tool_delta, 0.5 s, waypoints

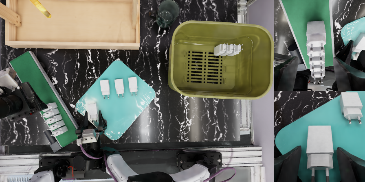R -169 720 -91, -11 9 99, 99 -1 11, 56. L -339 584 -55, -1 99 12, 92 -4 40, 56. Camera 741, 4 100 1, 100 -4 0

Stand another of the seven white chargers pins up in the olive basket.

R502500499501499499471 L500500500500500500501
